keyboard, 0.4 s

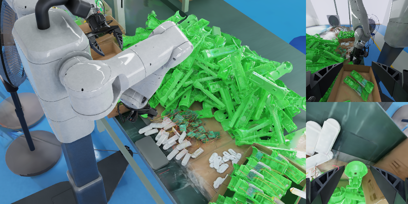R -37 1112 1031, 11 90 43, -87 -12 47, 66. L -170 880 1161, 48 43 -77, -85 0 -53, 88. Camera 1141, 0 71 70, 100 0 0

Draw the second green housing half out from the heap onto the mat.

R> x41
